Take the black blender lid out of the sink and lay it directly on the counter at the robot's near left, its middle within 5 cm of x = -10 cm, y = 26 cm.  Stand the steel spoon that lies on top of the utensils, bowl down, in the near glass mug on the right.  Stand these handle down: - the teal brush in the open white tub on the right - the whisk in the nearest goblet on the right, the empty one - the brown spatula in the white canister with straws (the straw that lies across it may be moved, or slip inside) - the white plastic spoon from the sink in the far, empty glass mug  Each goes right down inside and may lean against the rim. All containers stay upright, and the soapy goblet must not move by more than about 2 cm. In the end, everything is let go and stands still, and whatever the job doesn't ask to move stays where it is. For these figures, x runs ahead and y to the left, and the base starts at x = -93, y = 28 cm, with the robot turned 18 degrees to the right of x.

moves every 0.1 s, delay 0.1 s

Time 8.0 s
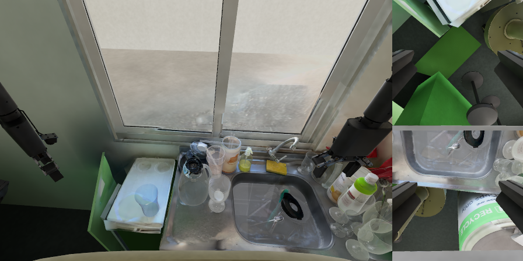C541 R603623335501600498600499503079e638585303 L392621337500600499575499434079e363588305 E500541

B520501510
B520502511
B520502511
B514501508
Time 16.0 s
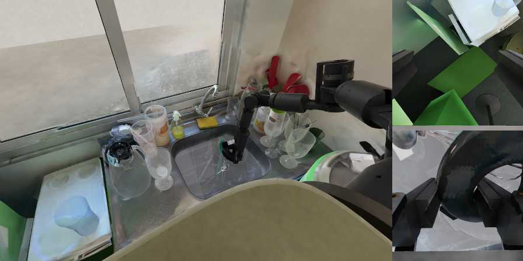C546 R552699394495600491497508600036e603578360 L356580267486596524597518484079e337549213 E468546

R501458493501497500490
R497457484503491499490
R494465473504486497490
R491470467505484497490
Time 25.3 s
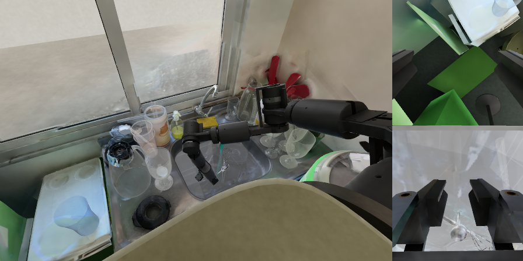C546 R520701366527594521439500579025e562594353 L355580267486596524597518484079e337549213 E468546

R500503500
R500503500
R500502500
R499502500
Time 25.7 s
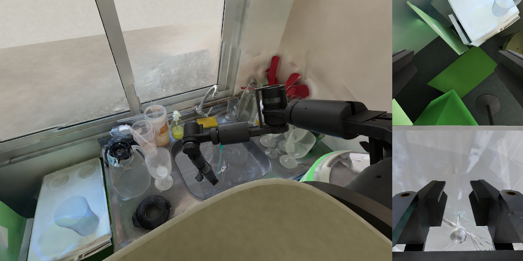C546 R520702366527594521438500579025e562594353 L355580267486596524597518484079e337549213 E468546

R500502500
R500502500
R500503500
R500503500
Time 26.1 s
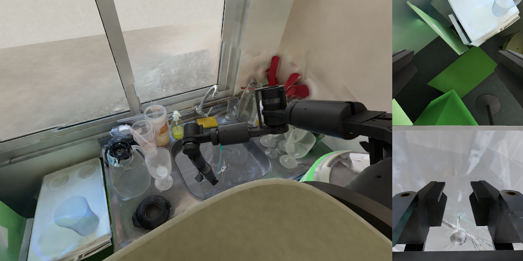C546 R520703366527594521438500579025e562595353 L355580267486596524597518484079e337549213 E468546

hold
R500502500
R500502500
R500503500
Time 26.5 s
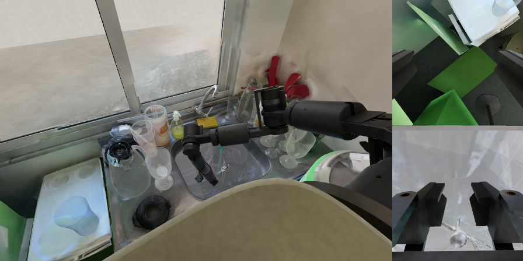C546 R520703366527594521438500579025e562595353 L355580267486596524597518484079e337549213 E468546

R499503500
R500500500
R500500500
R500500500
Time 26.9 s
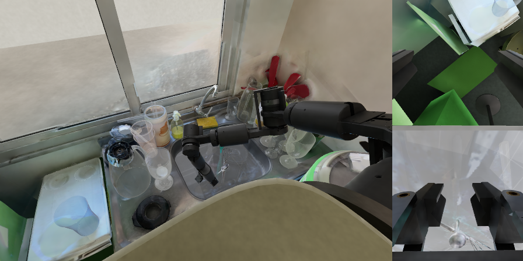C546 R520704366527594522438500578026e561595352 L355580267486596524597518484079e337549213 E468546

R500499500
R500498500
R500498500
hold
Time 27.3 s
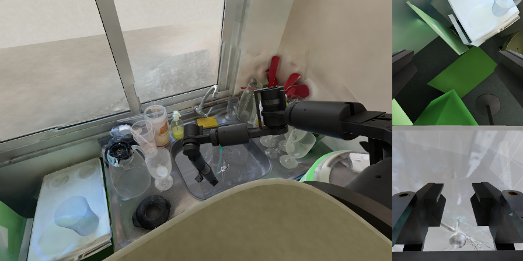C546 R520704366526594521438500578026e562595353 L355580267486596524597518484079e337549213 E468546

hold
R500499500500500500474
R500499500500500500474
R500499500500500500485
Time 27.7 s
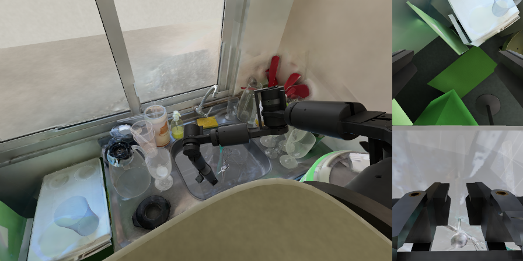C546 R520703366527594521438500579013e562595353 L355580267486596524597518484079e337549213 E468546

R500500500500500500491
R502477500500501500491
R504454501501503500491
R514452505504509501491
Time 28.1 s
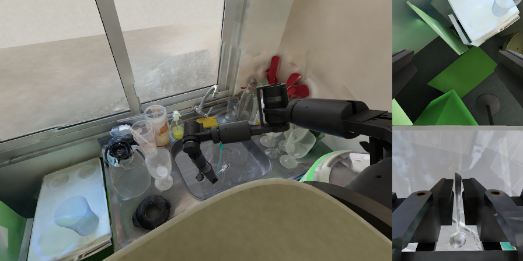C546 R521697365527594521439500579010e564592355 L355580267486596524597518484079e337549213 E468546

R524459506505514501491
R530462507506516501491
R529462507507517502491
R530463506507518502491
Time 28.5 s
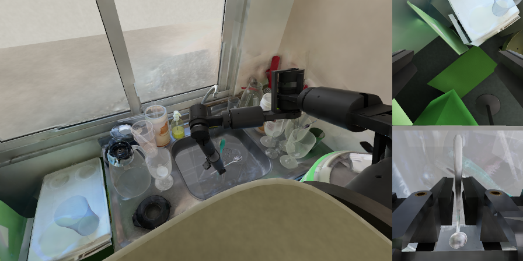C546 R531679367529593522457492590010e572584360 L355580267486596524597518484079e337549213 E468546

R530463506507518501491
R530463507507517501491
R530463507507517502491
R530462506508517502491
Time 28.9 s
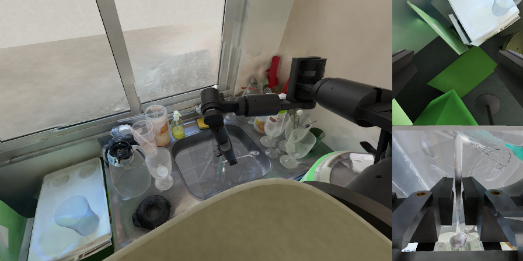C546 R543664370533591524483481597010e582578364 L355580267486596524597518484079e337549213 E468546

R530462506508517502491
R530463506508517502491
R530463506508517502491
R530463506508517502491
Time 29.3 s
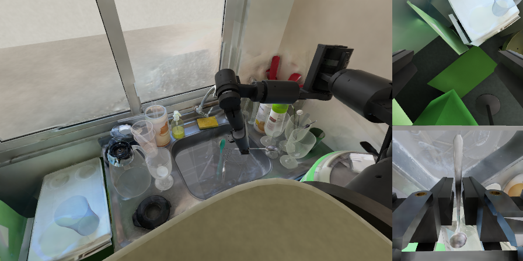C546 R556648372537590525510469595010e592570365 L355580267486596524597518484079e337549213 E468546

R530462506508517502491
R530462506509516502491
R530463506509517503491e524472498
R528466506509517502491e522472497
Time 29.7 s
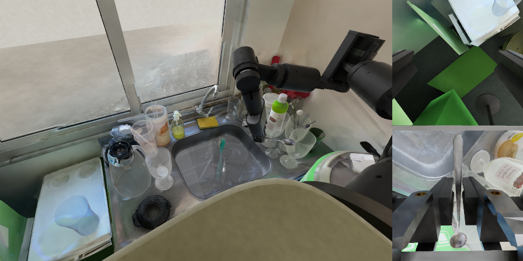C546 R568632374540588526534459584010e601563365 L355580267486596524597518484079e337549213 E468546

R527466506509516502491
R523471505509516502491
R520476504510516501491
R515482504511515500491e503483498
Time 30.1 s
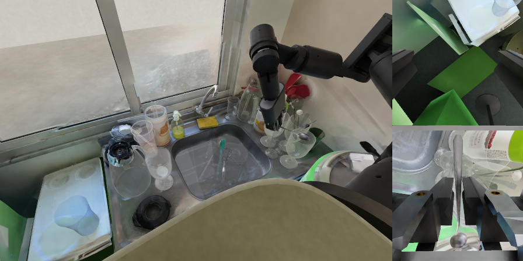C546 R579620376544585528555450567010e608554363 L356580267486596524597518484079e337549213 E468546

R513485504511515500491e500482499
R508490504511515500491
R505495503512515499491
R503498503512514499491
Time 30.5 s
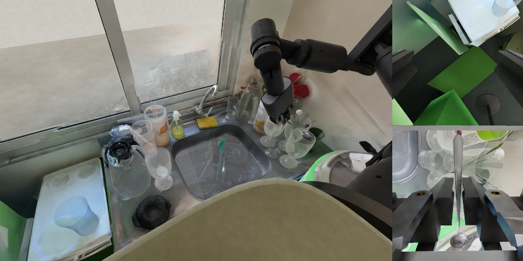C546 R584614378551580531568441543010e607549363 L356580267486596524597518484079e337549213 E468546

R501500503512513498491e484491504
R501500502513513498491e483487504
R500499503513513499491
R501500503513512499491
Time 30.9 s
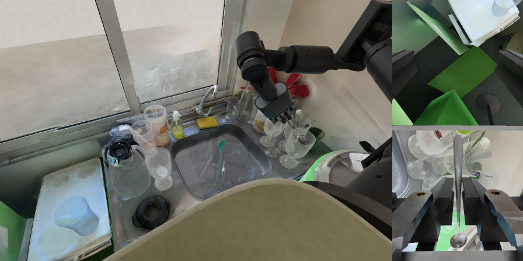C546 R584614379559573533573434515010e601547365 L356580267486596524597518484079e337549213 E468546

R501501503514512499491
R501501502514512499491e482494503
R501501502514512499491e481491502
R500499503515511499491
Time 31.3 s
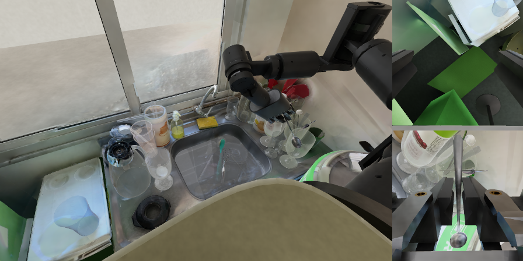C546 R585614380567565536573433486010e594548366 L356580267486596524597518484079e337549213 E468546

R500500503515510499491
R501501503515510499491
R501501502515510500491e482496501
R501500502515510500491e481493500
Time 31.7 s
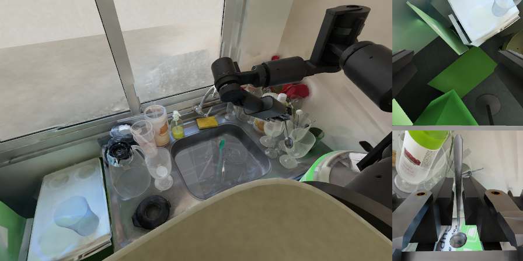C546 R585615381572558538569438463010e587550367 L356580267486596524597518484079e337549213 E468546

R500499503516509499491
R500500503517509499491
R501501502515508500491
R501501501509505500491e489494499
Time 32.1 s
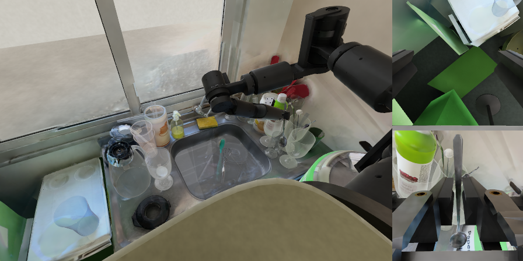C546 R585615382579547540561452437010e580551367 L355580267486596524597518484079e337549213 E468546

R501500501509504500491e487491499
R500499502513506500491
R500500502510504500491
R500501502510504500491
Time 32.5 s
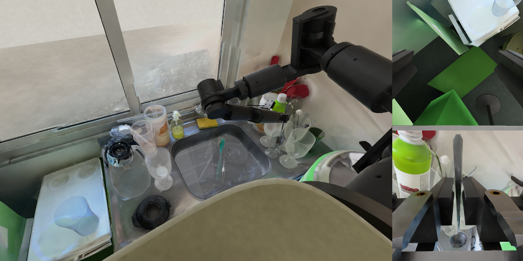C546 R586615383582541540555464425010e575550367 L355580267486596524597518484079e337549213 E468546

R501500502514506500491e484499498
R501500501511504500491e485494498
R499499502511503500491
R500500502514505500491
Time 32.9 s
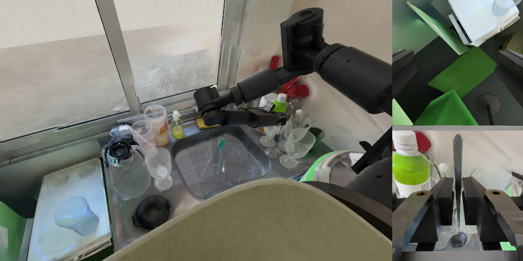C546 R586615384584534541550478416010e570551367 L356580267486596524597518484079e337549213 E468546

R500501501510504500491
R501500501511503500491
R501500502515504500491
R500501501510503500491
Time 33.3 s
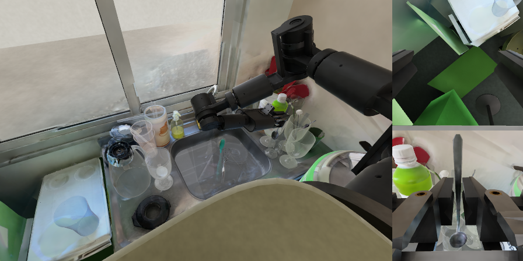C546 R586615384587527542544495411010e567555366 L356580267486596524597518484079e337549213 E468546

R500500500503501500491
hold
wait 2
R510493505
R520485510501500499491
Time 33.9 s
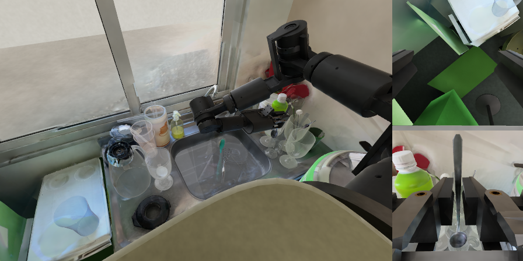C546 R587615385588524541543500410010e567556366 L355580267486596524597518484079e337549213 E468546

R524482511
R525482511
R515496507
R505509502
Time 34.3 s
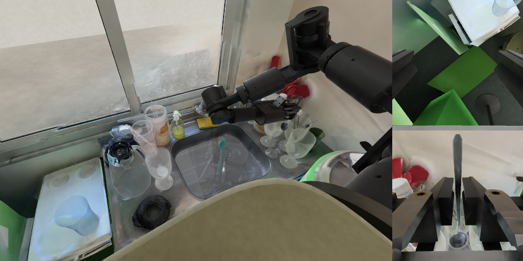C546 R596608389588523541542500409010e575550367 L356580267486596524597518484079e337549213 E468546

R501514500
R501514500
R501515501
R501512501
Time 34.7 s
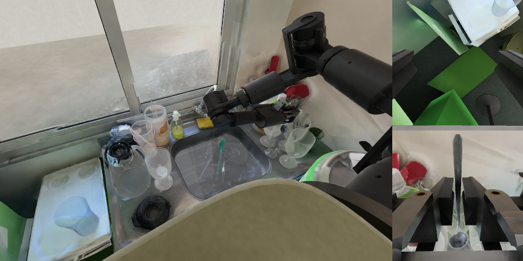C546 R597613389588523541543500410010e575553367 L356580267486596524597518484079e337549213 E468546

R500512500
R499513500
R499514499
R499515499
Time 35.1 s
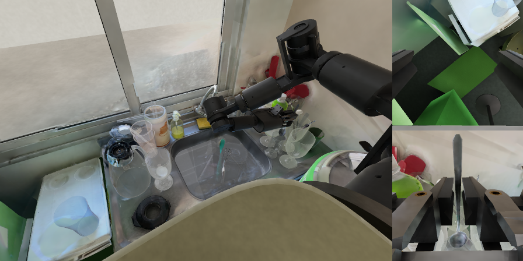C546 R597619389588523541543500410010e574557367 L356580267486596524597518484079e337549213 E468546

R500515500e501517499
R500514500e502518498
R500514499
R499511499
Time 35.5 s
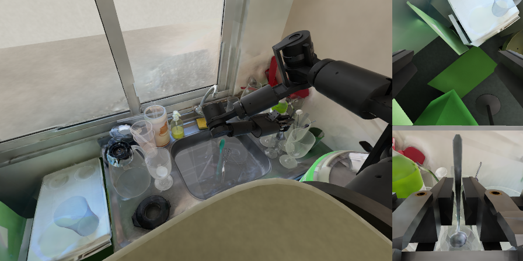C546 R597625389588523542543501410010e574562367 L356580267486596524597518484079e337549213 E468546

R499511500
R500514500
R500515499e501517497
R499514499e502518497
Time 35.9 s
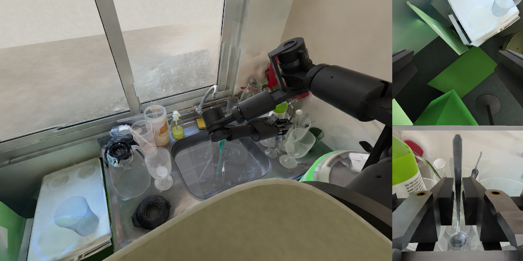C546 R596630389588523542543500410010e573567366 L355580267486596524597518484079e337549213 E468546

R500514499
R500515500
R499515500
R499511499
